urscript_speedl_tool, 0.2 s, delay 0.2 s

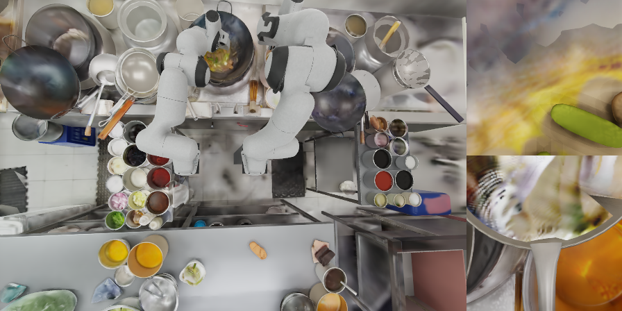R 301 813 700, 0 100 5, 100 0 -2, 11. L -44 1012 850, 2 98 20, 97 3 -23, 8. Camera 1053, 8 99 7, 100 -8 0

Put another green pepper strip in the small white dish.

speedl(in_tool([0.000, 0.000, 0.000, 0.00, 0.00, 0.00]), a=5) # right
rq_move(255) # right
speedl(in_tool([0.013, -0.003, -0.163, 0.00, 0.00, 0.00]), a=5) # left
rq_move(224) # left
